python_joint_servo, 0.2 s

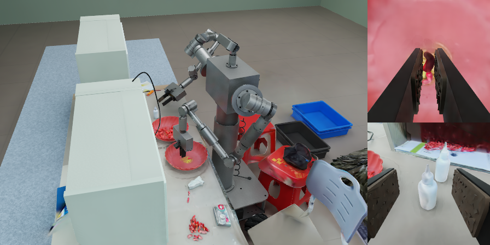R joints 38 -65 -102 -136 -66 16 99, 257 -387 111, 89 23 -39, 24 -97 -1, 48. L joints 59 121 -59 -105 -9 126 -70, 292 129 58, 0 -1 -100, 16 -99 1, 10. Camera 780 1471 1255, -28 -77 -56, -94 35 0
right.servo_j([0.659, -1.131, -1.778, -2.369, -1.148, 0.287, 1.737])
right.gripper.move(0.048)
left.servo_j([1.033, 2.114, -1.030, -1.828, -0.165, 2.207, -1.225])
left.gripper.move(0.010)

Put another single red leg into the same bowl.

right.gripper.move(0.047)
left.servo_j([1.061, 2.101, -0.992, -1.788, -0.166, 2.137, -1.214])
left.gripper.move(0.000)
